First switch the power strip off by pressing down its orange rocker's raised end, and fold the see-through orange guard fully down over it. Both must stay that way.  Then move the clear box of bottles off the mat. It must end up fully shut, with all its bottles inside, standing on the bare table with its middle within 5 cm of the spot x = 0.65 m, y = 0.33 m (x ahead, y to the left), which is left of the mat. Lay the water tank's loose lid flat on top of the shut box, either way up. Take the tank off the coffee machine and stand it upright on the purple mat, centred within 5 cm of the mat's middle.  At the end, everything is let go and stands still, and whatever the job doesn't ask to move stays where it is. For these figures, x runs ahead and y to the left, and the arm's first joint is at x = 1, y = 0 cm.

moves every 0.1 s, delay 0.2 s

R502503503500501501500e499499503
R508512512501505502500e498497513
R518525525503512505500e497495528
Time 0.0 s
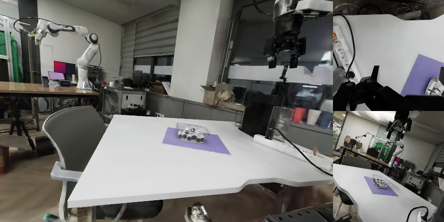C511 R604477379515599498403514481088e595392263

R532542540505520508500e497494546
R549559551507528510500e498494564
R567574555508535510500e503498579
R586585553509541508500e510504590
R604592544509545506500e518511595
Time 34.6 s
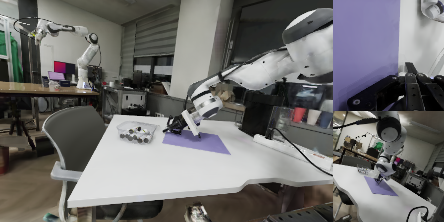C511 R503570440422562511439421509000e607462357

hold
hold
hold
R489500501
R478500503
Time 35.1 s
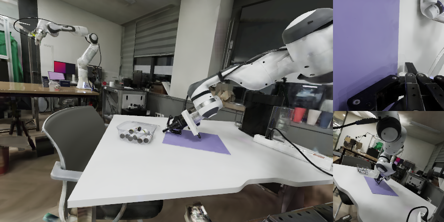C511 R503570440422561511439421509000e607462358

R467500504
R460502506
R469503506
R481504506
R495494516
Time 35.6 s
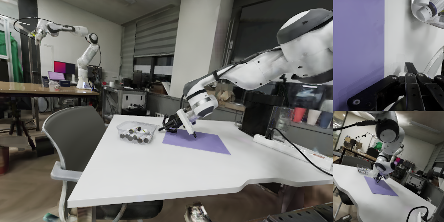C511 R494569440421561510439421507000e603463358

R504484526
R506471527
R504461522
R501455507497499498500
R498451494497498497500
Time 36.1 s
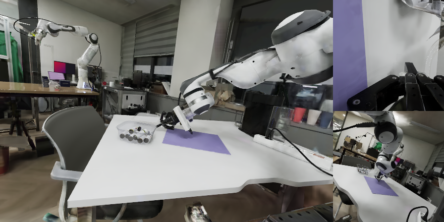C511 R493564447421560513441420507000e599463359

R496454478497498497500
R497458464496498497500
R499465452496499497500
R503472446497500497500
R508475443497500494540
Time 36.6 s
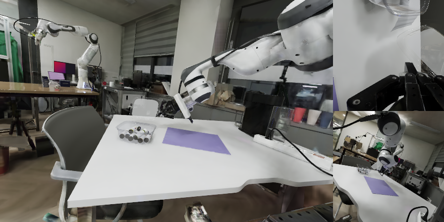C511 R490546446420559513442419506000e600451356

R511475441497500491540
R523465443496500483540
R533454447495500476540
R543445450495501470540
R540457462496501474540
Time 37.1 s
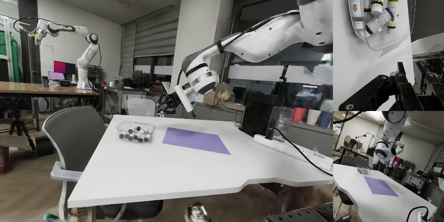C511 R490538431423562511438422508027e603438351

R545455462496502471540
R548454461495502470537
R551450457495502468527
R543461467497502474517
R534474476498503481508
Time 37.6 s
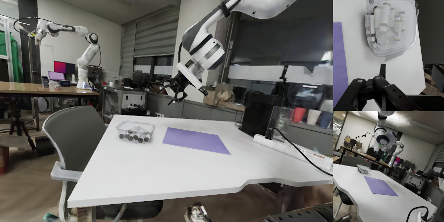C511 R498520419441581507420441509075e593411332

R526490484499503488500
R520502489498502492500
R517507493498502494500
R514506494498502495500
R509502495499501496500
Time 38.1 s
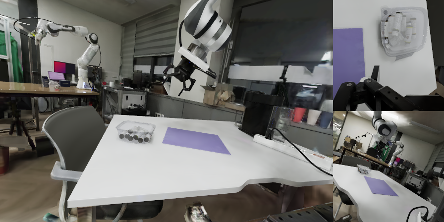C511 R505511413454589507412454511088e587401318

R504498496499500497500
R501496497
R500496498
R500498500
hold
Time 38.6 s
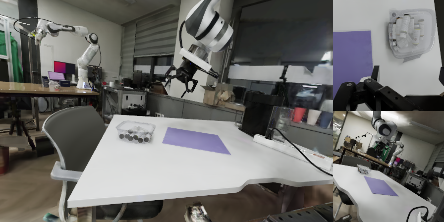C511 R508513412458591506410458512088e587400317

hold
R500502501
hold
R498501501
R498501501
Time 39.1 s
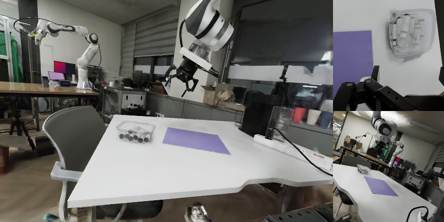C511 R508512412459591506410458513088e587400316

R498501501
R498501501
R498501501
R498501501
R498501501
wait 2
R499499502
R499499502
R499498502
R504497508502500500500e502501501
R520493525503499500500e506503505
R546487550506498499500e513506511
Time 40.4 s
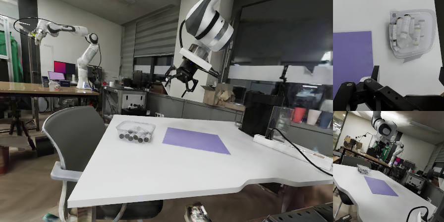C511 R508512412458591505410458513088e587400317

R581481577509496498500e522510518
R618476596510495496500e531514524
R595483573507496497500e525513521
R616482574507495496500e530516523
R641481571508494492500e534519524
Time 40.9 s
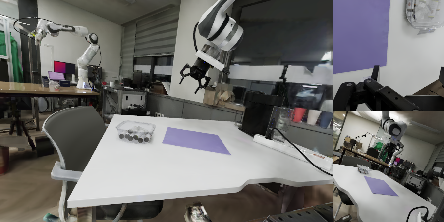C511 R537505436462591515408461505088e593402321

R610485553506494493500e526515518
R644481551506494491500e533518518
R595488532504495494500e523514514
R631485529504495490500e530517514
R662482519504494486500e536520513
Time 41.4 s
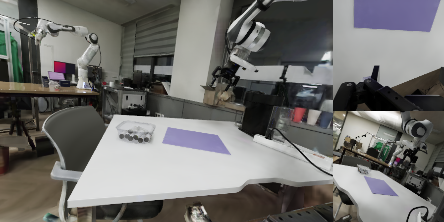C511 R586499456471593522404471497088e605407326

R630486512502495489500e529517510
R646484501501495488500e533519509
R645484489499494487500e533520509
R604488491499495490500e523516507
R601487485498496490500e524516506
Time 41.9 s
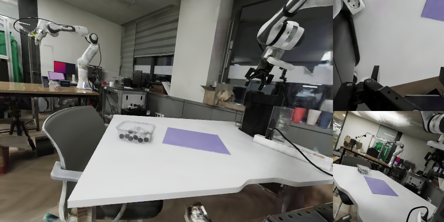C511 R641494458487596523401488492088e615412328

R585488484498496491500e520515505
R567490486498496492500e516512504
R541493492499497496500e510509504
R518496498
R503499502
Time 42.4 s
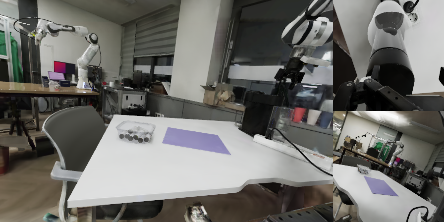C511 R674489451497598521401500489088e623416329

R498499503
R498499503
R499499502
hold
hold
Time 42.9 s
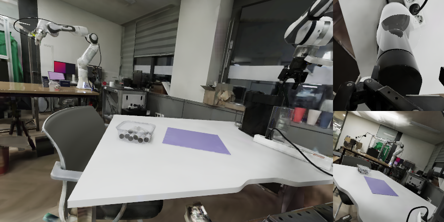C511 R675489451497598521401500488088e624417330

hold
hold
hold
hold
hold
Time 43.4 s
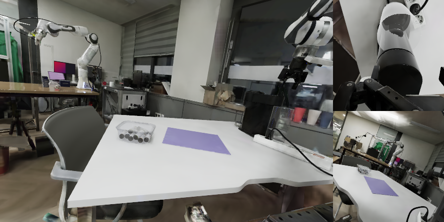C511 R676489451498598520401500487088e624418330

R500513506507500501500
R501527513513500502500
R501529512514500502500
R501537511516500503500
R500539512519500503500
R498531510517500503500
R497531507515501502500
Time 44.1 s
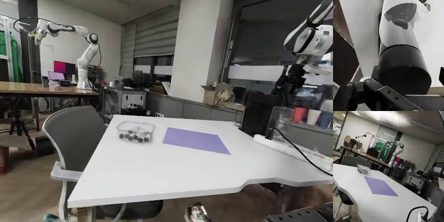C511 R677498456496594533401500486088e625418330

R496528505513501502500
R495520504510501502500
R495519501507500501500
R496516500505501501500
R496513499504501500500
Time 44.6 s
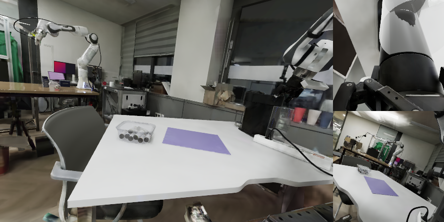C511 R678510460493589546401500486088e628420329

R496511498503501500500
R496509497503501500500
R496508496503501500500
R497506496503501500500
R497505495503501501500
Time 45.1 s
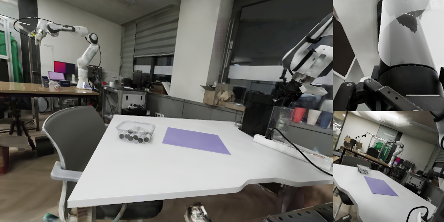C511 R678515460494588547401500486088e630422330

R497505493503501501500
R497504493503500501500
R497503494503500500500
R497502495503501500500
R498501495503501500500
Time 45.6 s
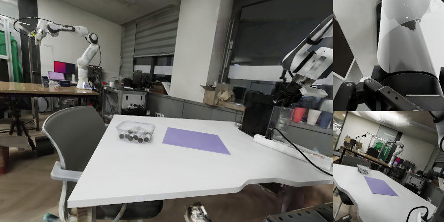C511 R677517459493588547401499486088e630422330

R498500495503501500500
R498500495
R498499495
R498499495
R499498495
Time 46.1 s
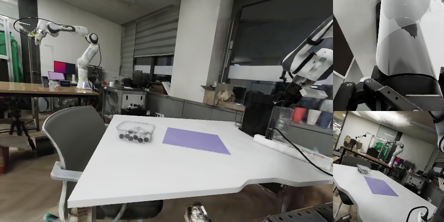C511 R677518459493587549401500487088e631422329

R499497496
R500497498
R500497499
R500498501
hold
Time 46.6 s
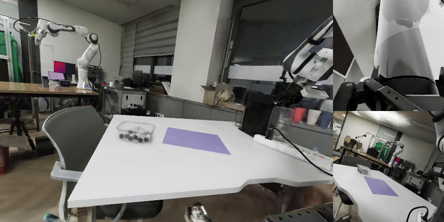C511 R677518457493587550401500487088e631421328

hold
hold
hold
R500500501500500500486
R499500501500500500486
R500500501500500500488
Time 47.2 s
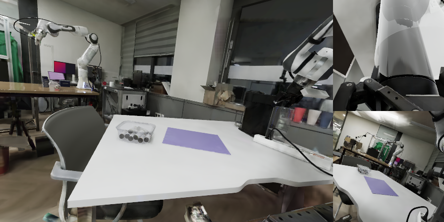C511 R677518457493586550401500487087e631420328

R500501501500500500490
R500501501500500500490
R500501501500500500490
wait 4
R501493501
R501485501
R499476498
R497468495
R489462480
R480460465
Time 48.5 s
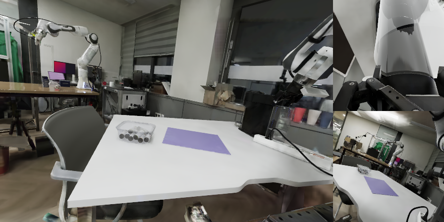C511 R677514458494586551401501487084e629418326

R471461450
R465461441497500501490
R471472450497499501490
R479483463497499500490
R487494476
